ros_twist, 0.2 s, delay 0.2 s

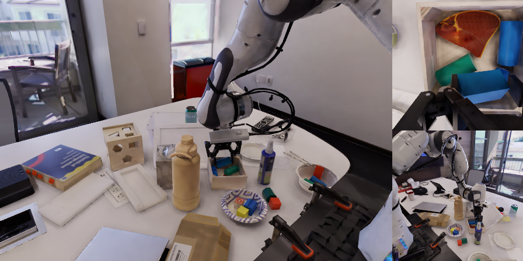R 565 -121 64, -9 -6 -99, 61 78 -10, 63. Camera 35 516 639, 65 -60 -47, -67 -75 2

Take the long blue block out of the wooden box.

twist: {linear: {x: -0.001, y: 0.000, z: -0.002}, angular: {x: 0.00, y: 0.00, z: 0.00}}
gripper: {position: 0.052}
